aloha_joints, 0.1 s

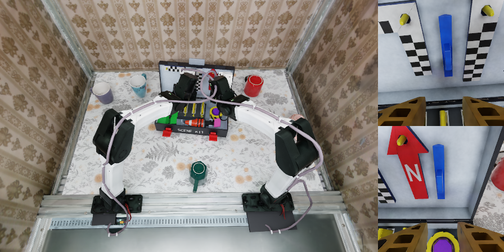R joints 29 97 70 -13 28 25, 440 -133 176, 81 -7 -58, -11 -99 -3, 25. L joints -42 113 87 -11 -25 -14, 470 15 169, 82 -12 -56, -18 -98 -5, 30. Camera -159 8 901, 51 0 -86, -1 -100 -1
[-0.736, 1.969, 1.518, -0.200, -0.438, -0.248, 0.33, 0.498, 1.696, 1.218, -0.232, 0.492, 0.432, 0.27]

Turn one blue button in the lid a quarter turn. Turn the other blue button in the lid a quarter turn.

[-0.738, 1.995, 1.530, -0.122, -0.487, -0.289, 0.32, 0.498, 1.757, 1.195, -0.088, 0.560, 0.397, 0.28]
